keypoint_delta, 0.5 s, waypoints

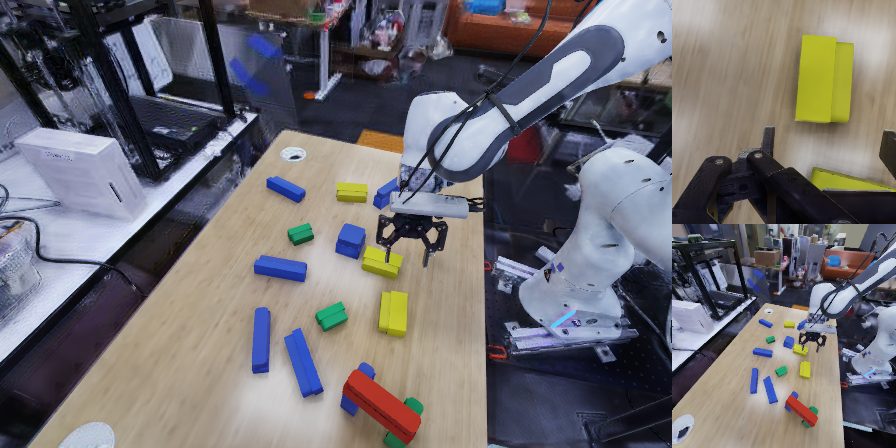R 178 568 438, -4 91 -41, -99 1 12, 76. Camera 686, 3 72 69, 100 -5 0

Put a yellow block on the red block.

R502524500496501494489499504
